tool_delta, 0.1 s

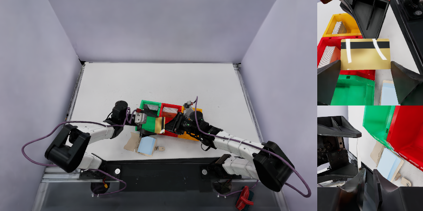R 41 817 366, -79 41 46, 50 86 8, 12. L -12 811 374, 99 15 -6, -8 16 -98, 85. Camera 957, 0 86 52, 100 -1 0

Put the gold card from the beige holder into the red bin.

R505485499507502498493 L500500499500500500496
